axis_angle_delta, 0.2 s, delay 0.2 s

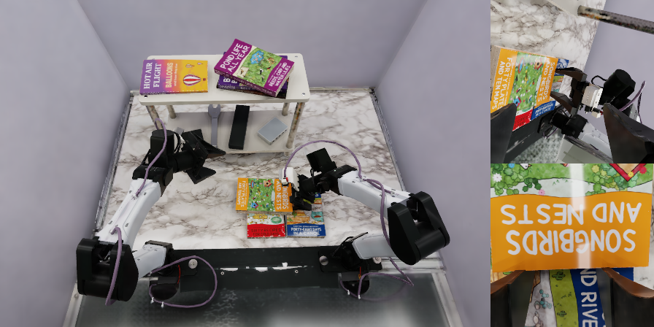R 210 -134 43, 3 65 -76, 100 -8 -3, 65. L 283 131 195, 53 -69 -50, 29 -41 87, 87. Camera -146 52 945, 49 -2 -87, -3 -100 0

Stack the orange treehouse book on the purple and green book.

right position: 0.5 0.3 0.4; rotation: 0.54 -0.84 0.04 1.2; gripper: 6.5
left position: -3.8 -2.3 -5.8; rotation: -0.17 -0.07 -0.98 25.8; gripper: 8.7
